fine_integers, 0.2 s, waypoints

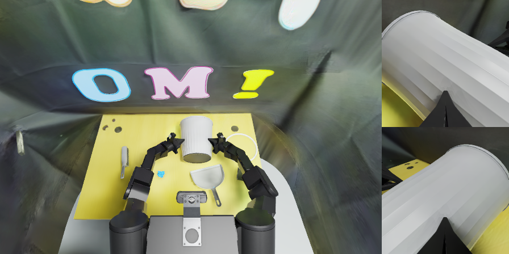R 594 -114 180, 66 71 -25, 72 -69 -9, 0. L 599 52 171, 57 -78 -26, -79 -61 10, 0. Camera -102 -6 1347, 56 1 -83, -1 -100 -2
59430,-11359,18018,-19880,-7587,-14759,0,59873,5173,17131,19250,-8542,14026,0

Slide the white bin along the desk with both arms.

57741,-11808,14176,-20257,-7420,-14085,0,57806,5962,12620,19897,-8390,13140,0
